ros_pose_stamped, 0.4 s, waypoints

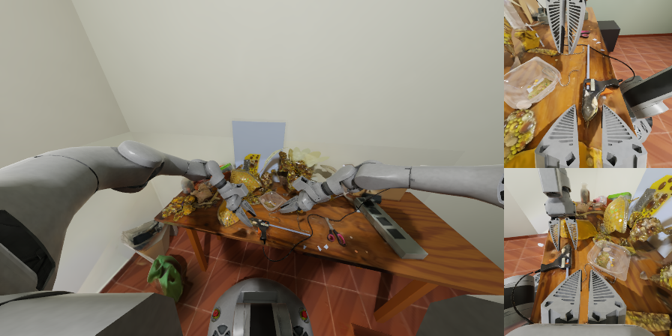R 398 -117 81, 28 60 -75, 91 -42 1, 19. L 381 41 22, -17 -58 -80, -96 28 0, 59. Base. Camera -121 26 623, 87 2 -50, 1 -100 -1
right_pose: {position: {x: 0.3984, y: -0.1168, z: 0.0808}, orientation: {x: -0.787, y: -0.505, z: -0.299, w: 0.188}}
right_gripper: {position: 0.0186}
left_pose: {position: {x: 0.3813, y: 0.0410, z: 0.0222}, orientation: {x: 0.568, y: -0.760, z: 0.188, w: 0.255}}
left_gripper: {position: 0.0592}
base: {forward: 0.0000, left: 0.0000, turn_left: 0.000}

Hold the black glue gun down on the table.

right_pose: {position: {x: 0.3393, y: -0.1314, z: 0.0638}, orientation: {x: -0.755, y: -0.557, z: -0.281, w: 0.200}}
right_gripper: {position: 0.0203}
left_pose: {position: {x: 0.3817, y: 0.0394, z: 0.0215}, orientation: {x: 0.564, y: -0.762, z: 0.191, w: 0.255}}
left_gripper: {position: 0.0310}
